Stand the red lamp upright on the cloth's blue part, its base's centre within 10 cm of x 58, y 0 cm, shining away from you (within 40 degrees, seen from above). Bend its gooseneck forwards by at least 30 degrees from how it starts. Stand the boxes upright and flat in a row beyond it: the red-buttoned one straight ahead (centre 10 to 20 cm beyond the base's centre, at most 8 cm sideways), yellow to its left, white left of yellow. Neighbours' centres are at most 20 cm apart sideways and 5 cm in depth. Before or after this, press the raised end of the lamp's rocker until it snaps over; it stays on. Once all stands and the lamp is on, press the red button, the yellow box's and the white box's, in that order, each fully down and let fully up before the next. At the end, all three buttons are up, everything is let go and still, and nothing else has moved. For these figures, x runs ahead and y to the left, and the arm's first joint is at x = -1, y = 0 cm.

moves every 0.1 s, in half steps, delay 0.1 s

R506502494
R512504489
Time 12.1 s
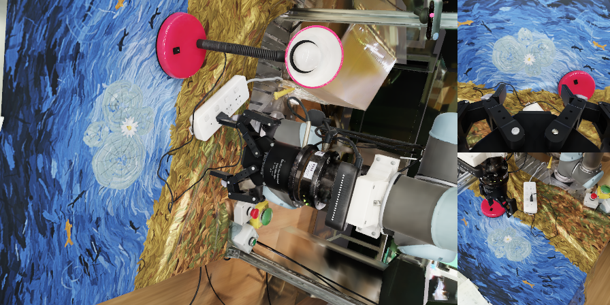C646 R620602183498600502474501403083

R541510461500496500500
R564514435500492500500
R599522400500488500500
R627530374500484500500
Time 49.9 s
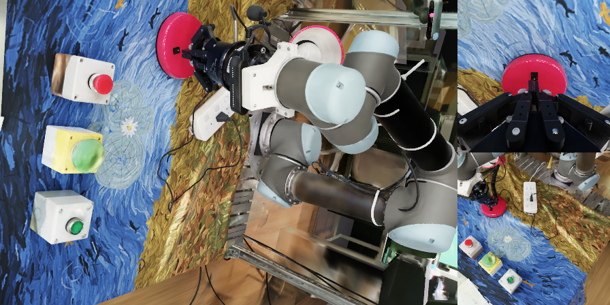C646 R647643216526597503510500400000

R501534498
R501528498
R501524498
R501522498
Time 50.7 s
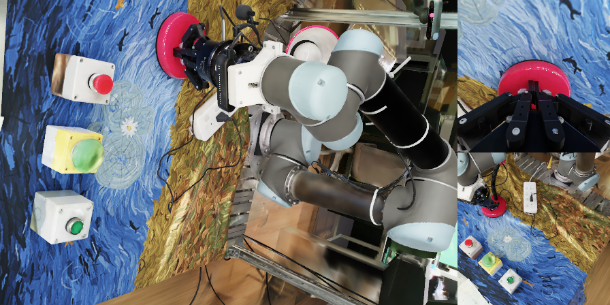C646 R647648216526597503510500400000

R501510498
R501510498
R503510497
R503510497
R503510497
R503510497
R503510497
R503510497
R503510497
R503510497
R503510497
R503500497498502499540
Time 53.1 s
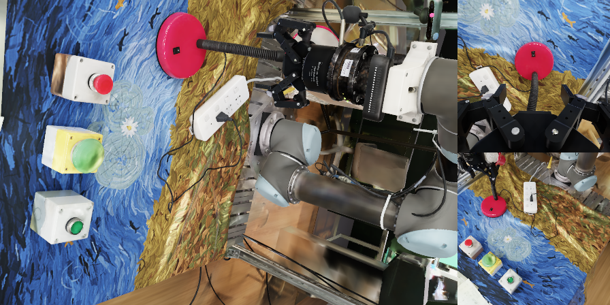C646 R652595217503600500501500400082

R626296496502516556500
R641324495504516558500
R652348494503516560500
R644414491504514556500
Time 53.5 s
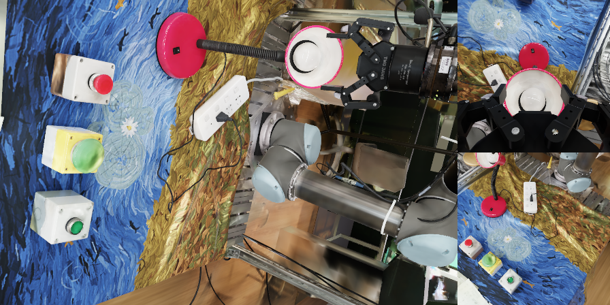C646 R668571217480598501494500400082

R633474492505512554500
R606546491506508546500
R585600493504506537500
R561624493505504529500
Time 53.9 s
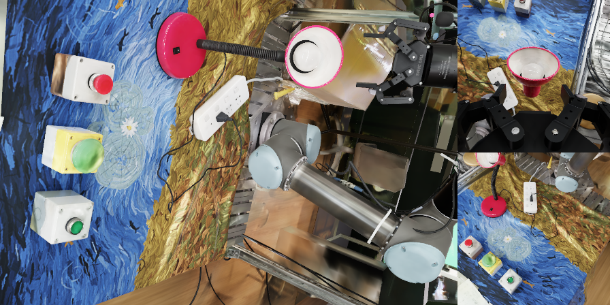C646 R684569216460592504489499401082

R546634496502502524500
R530610498502500518500
R522582499503500511500
R513552500502500507500
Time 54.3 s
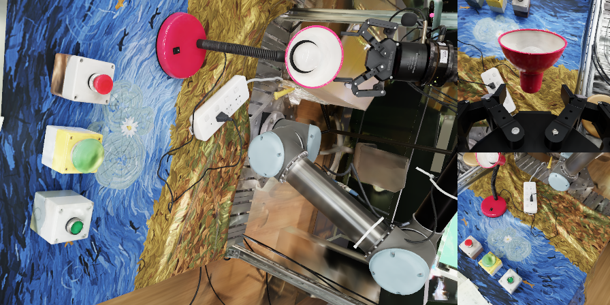C646 R689584215452587505489500401082

R506530500
R503514499
R500506500
hold
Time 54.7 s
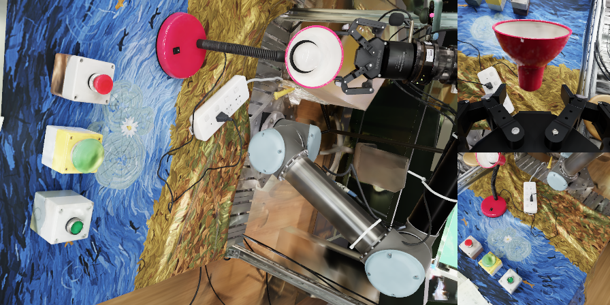C646 R690587215451587506489500401082

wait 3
R496508501
R491516501
R478540503
R465560503
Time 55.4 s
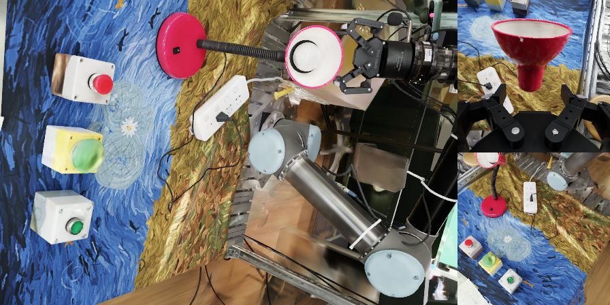C646 R689589216450587506489500401082

R454576504
R450586504
R457574502
R463560502
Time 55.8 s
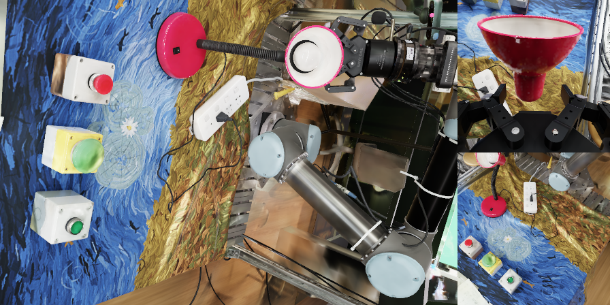C646 R685596216450587506489500401082

R477540501498500499460
R485524499498500499460
R494514500498500499460
R496508499
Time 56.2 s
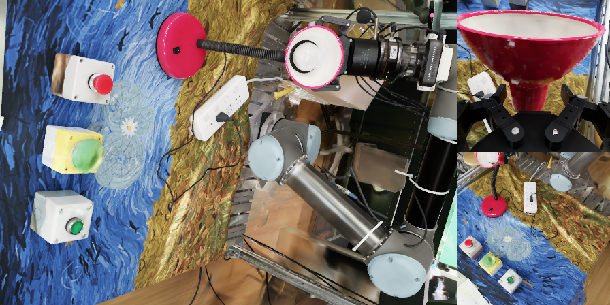C646 R681602216450587506489500401076

R498504499500500500460
R500502500500500500460
R506496496500500500460
R504496495500500500460
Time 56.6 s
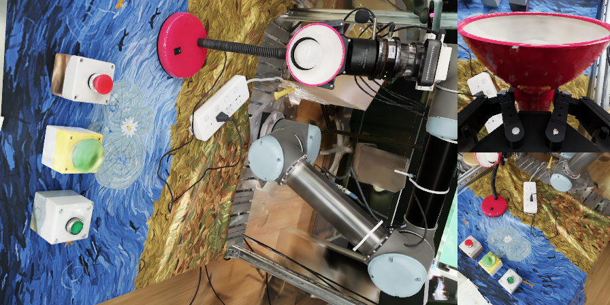C646 R681602216450587506489500401052

R504496495500500500460
R504496495
R503496497
R503496499
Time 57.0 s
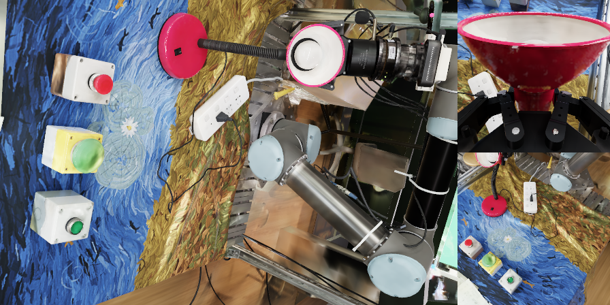C646 R682602216450587505489500401052

R503496499
hold
hold
hold
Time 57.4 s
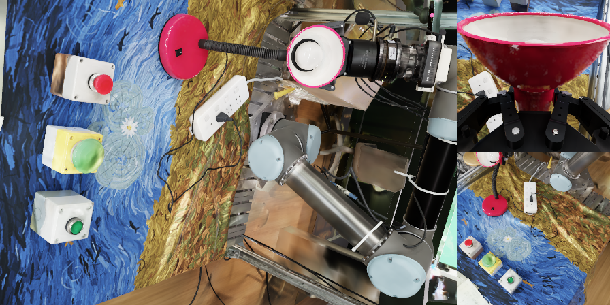C646 R682602215450587505489500401052

hold
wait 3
R495500503499500496490
R492498504499500491490
R482492504496500475490
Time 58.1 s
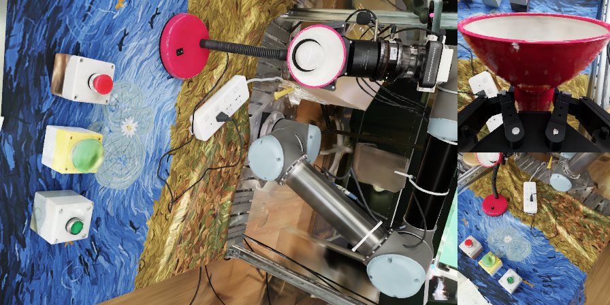C646 R682601216451587506489500401052

R473488506492500461490
R462486506488500447490
R453484507487500439490
R447486507487500432490
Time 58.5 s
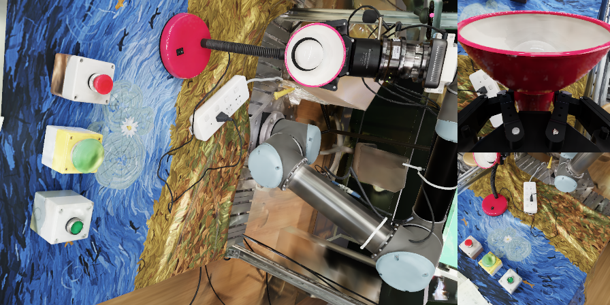C646 R679600217463593503489499401052

R442490508486500430490
R500500500500500500490
hold
R514506496503500509490
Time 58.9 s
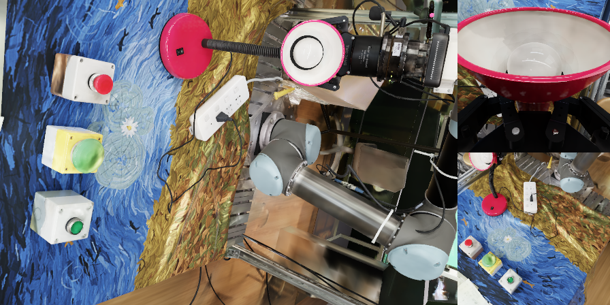C646 R677598217476597500488497401052

R514506496503500509490
R511504497
R507502498
R505502497
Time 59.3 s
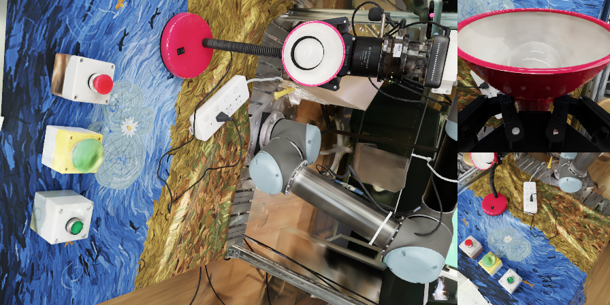C646 R678599217472596502488498401052

R503502499
R503502499
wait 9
R498500499499500497490
R496500499497500495490
R492498499499500491490
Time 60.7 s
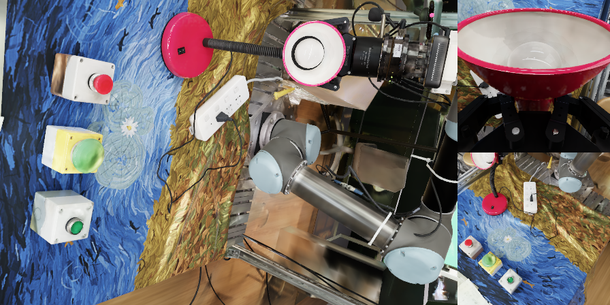C646 R679599217473596501488498401052

R489498501497500489490
R489498501497500489490
R489498501497500489490
R489498501497500489490
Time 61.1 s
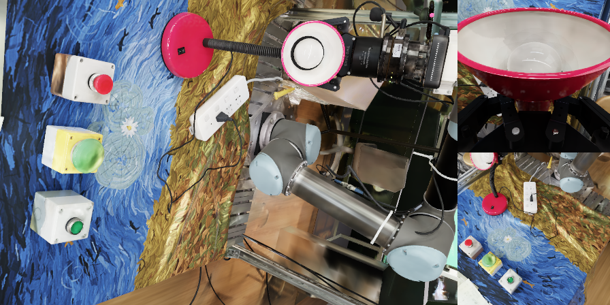C646 R678598217477597501488498401052

R489498501497500489490
R491498501499500491490
R491500501499498491490
R491500501499498491490
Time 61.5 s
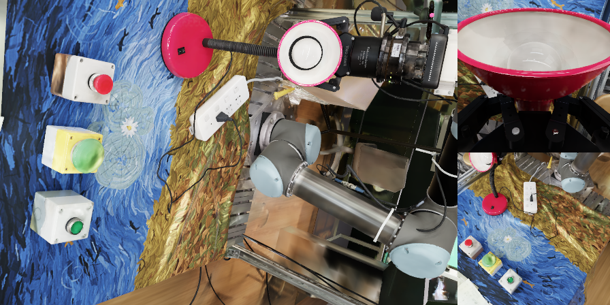C646 R677598217482598500488498401052

R491500501499498491490
R491498501497500491490
R493498502498500493490
R493498502498500493490
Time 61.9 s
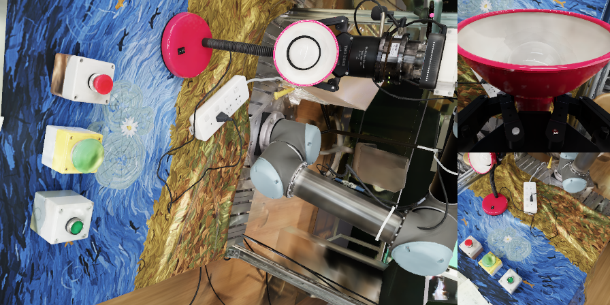C646 R676598217485599499488497401052

R493498502498500493490
R493498502498500493490
R491498501499500491490
R491498501499500491490
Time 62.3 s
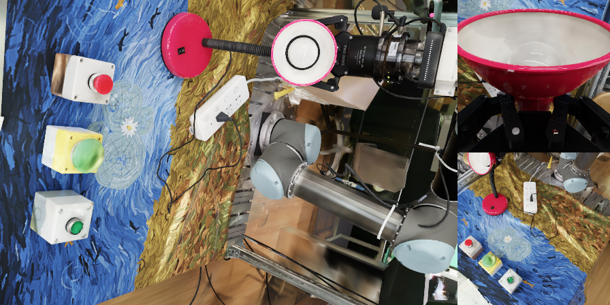C646 R676598218488599498488497401052

R491498501499500491490
R494498500498500493490
R496500501
hold
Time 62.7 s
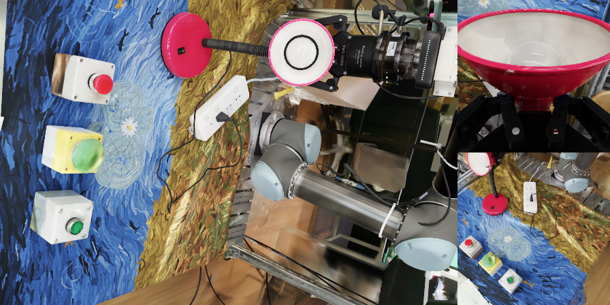C646 R675597218492600498488497401052

hold
hold
hold
hold
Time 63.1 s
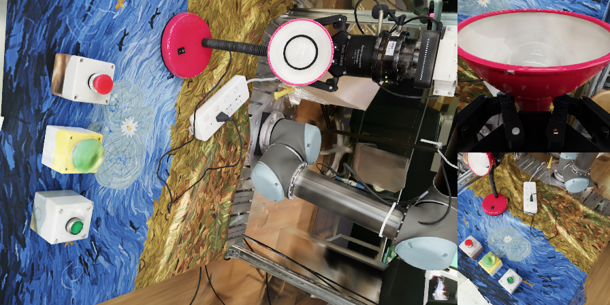C646 R675598218493600497488497401052

hold
R496498501499500496490
R491498501499500491490
R482498502497500478490
R475500504494500466490
R468500506492500455490
R461502508490500448490
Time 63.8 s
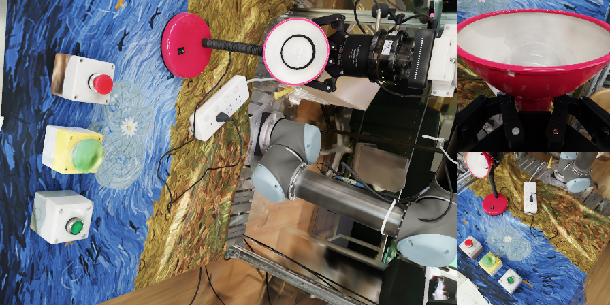C646 R673597218501600496487496401052

R460506507491500446490
R460508507491498444490
R466508508492498455490
R475508506493498464490
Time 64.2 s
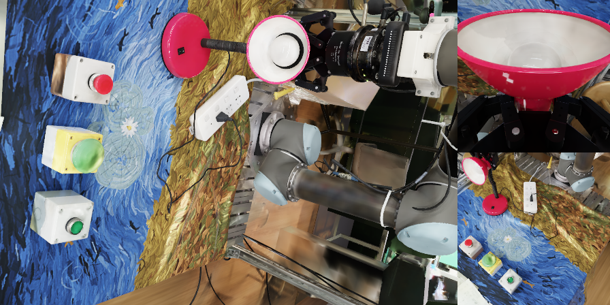C646 R668598219526596491486495401052

R484506505495500477490
R491504503498500487490
R495504503500500494490
R497502503
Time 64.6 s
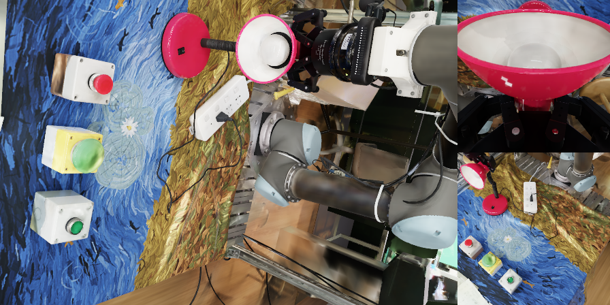C646 R666598219534593490486494401052

R499502504
R501502504
R501502504
R501502504
R501502504
R501502504
R501502504
R501502504
R501502504
R501496504
R501490504
R496474501
R491456497500502500490
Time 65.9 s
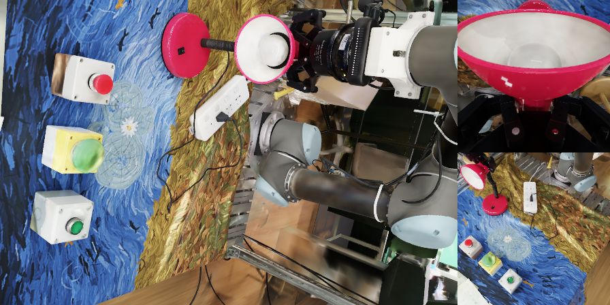C646 R666598219535593490486494401052

R468456477500508500490
R446462461500514500490
R419476439500520500490
R397486423500524500490
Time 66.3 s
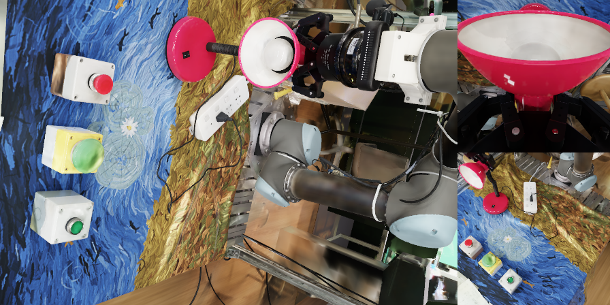C646 R662594217536593489484494402052

R382492412500528500490
R374496405500530500490
R374498405502530501490
R378498406502528501490
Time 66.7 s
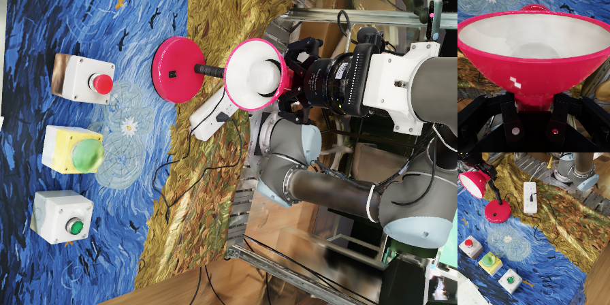C646 R647593205534593484471494404052

R395508418502524501490
R411518432499520502490
R440530452499514502490
R461538470499510502490
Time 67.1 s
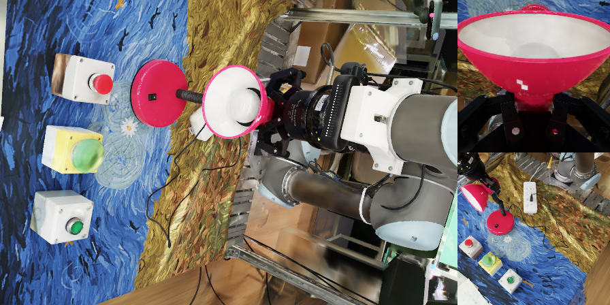C646 R636594196533593481463495407052

R477536486499506502490
R488530492
R494520498
R496512499
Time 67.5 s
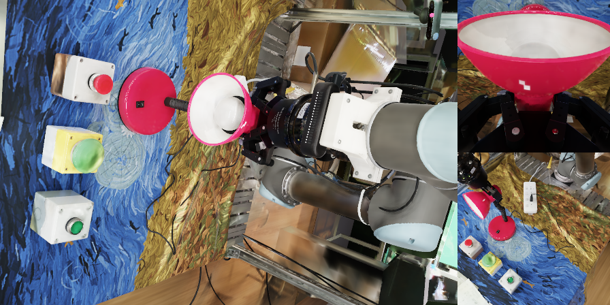C646 R632598193532593480460494409052

R497506501502500501531
R497502501502500501531
R499500502502500501531
R499498504502500501531
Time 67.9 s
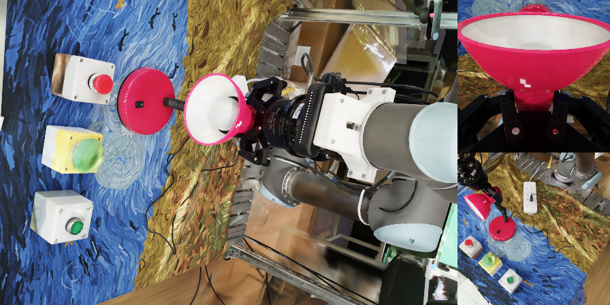C646 R632599193532593480460494409058

R499498502502500501525
R499498502500500500510
hold
hold
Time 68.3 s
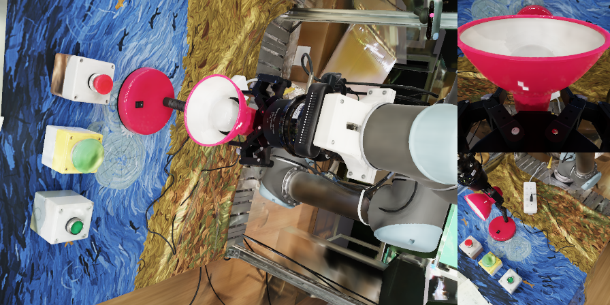C646 R632599194532593481460495409082

hold
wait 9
R500494500501500503500
R500488500503500505500
R495456503509500516500
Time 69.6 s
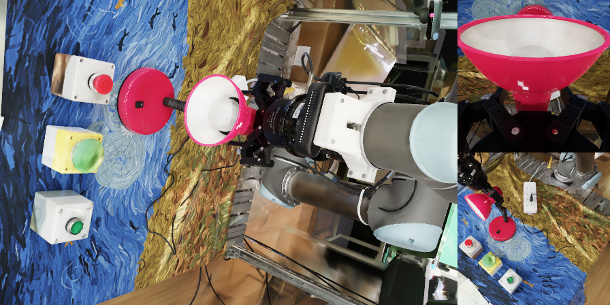C646 R632599194532593480460494409082

R491426503516502527500
R476388509525502540500
R463362515532500549500
R427368530532498551460
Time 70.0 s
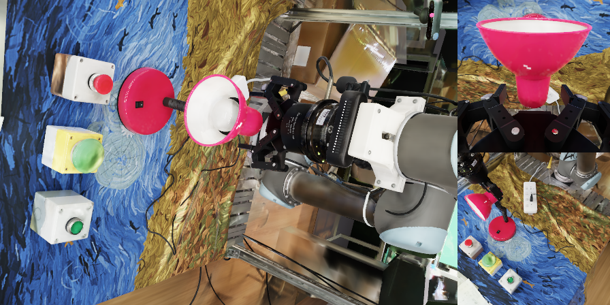C646 R630590195520597487460496408082

R392382546530496550460
R353418560523492546460
R324448572518490540490
R321504573513490530460
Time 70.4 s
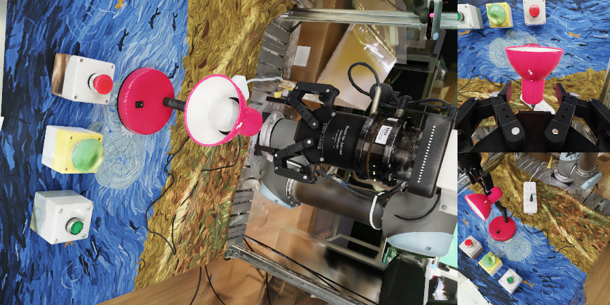C646 R616577201500600499462499407054

R327552570509490522460
R361610555504492512460
R394654540501494503460
R426688526499496496470
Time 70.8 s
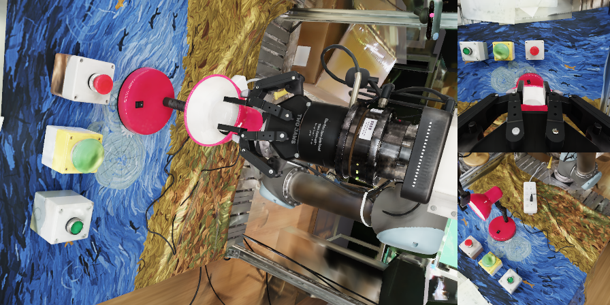C646 R599582208492600502465499406023

R449712514497496489484
R465712509496498486500
R475706506496498486500
R482682502496500488500
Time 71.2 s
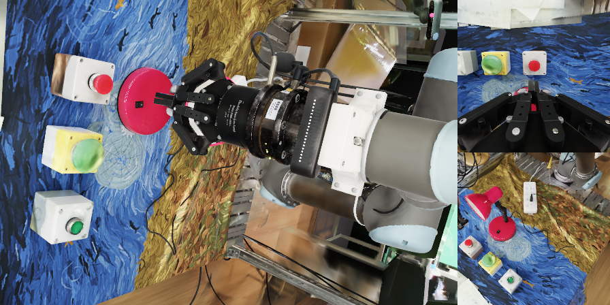C646 R591609211496600501467500406000

R489658501497500491500
R494622500
R496594499
R499566497
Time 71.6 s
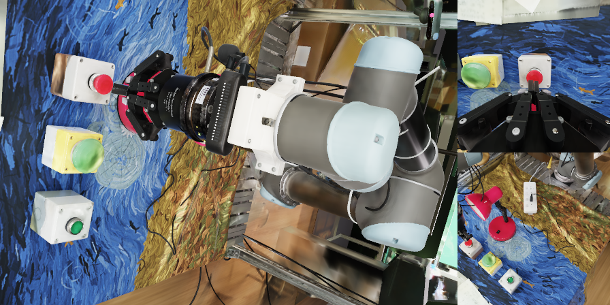C646 R590627211500600500467500406000

R499548497
R499532497
R499524497
R499516497
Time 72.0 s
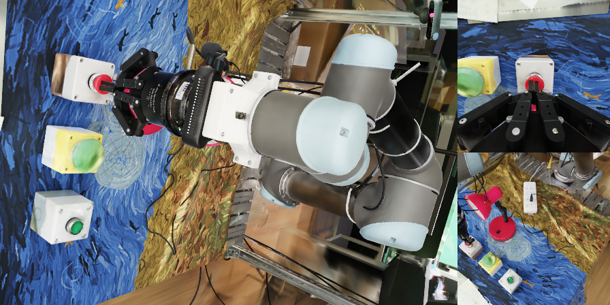C646 R590632211500600500467500406000

R499510497
R501508498
R501508496
R501508496
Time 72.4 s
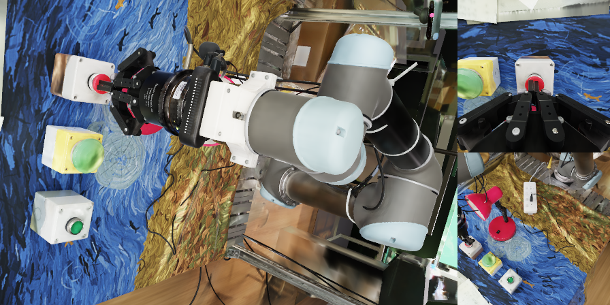C646 R589633212500600500467500406000

R501506496
R501506496
R501506496
R501506496
R501506496
R501506496
R501506496
R501506496
R501500496
R501492496
R498470487
R493448477
R479450438
R468458401
R456470367
